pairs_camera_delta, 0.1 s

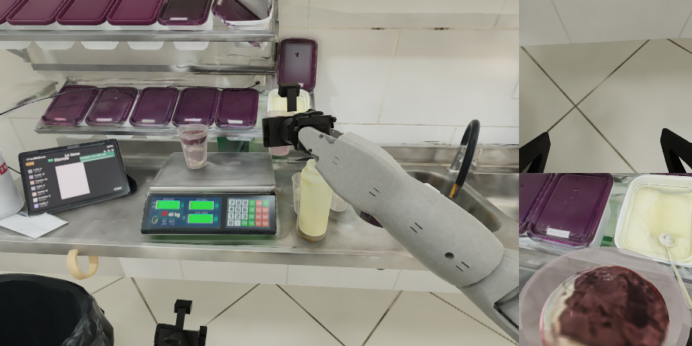R 51 -113 663, -23 -20 95, 97 -12 21, 71. L -216 461 754, -4 19 98, 99 10 2, 89. Base. Camera 466, 0 -88 -48

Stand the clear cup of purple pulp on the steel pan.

R: position x=-5 y=-7 z=+17 rotation rx=+0.9 ry=+3.0 rz=+1.6 grip=-5 | L: position x=+0 y=+0 z=+0 | base forward=+0 left=+0 turn_left=+0.0
